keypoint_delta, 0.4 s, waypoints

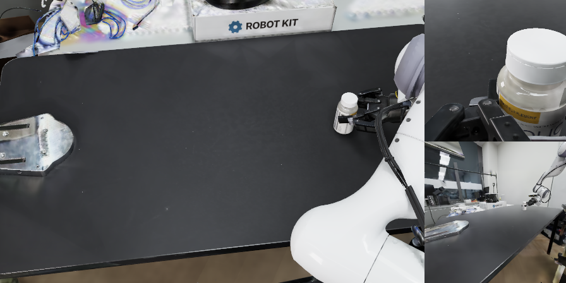R 333 1099 985, -92 34 21, 24 3 97, 50. Camera 1156, 0 78 63, 100 0 0

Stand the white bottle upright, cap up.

R502505505507495544490491468
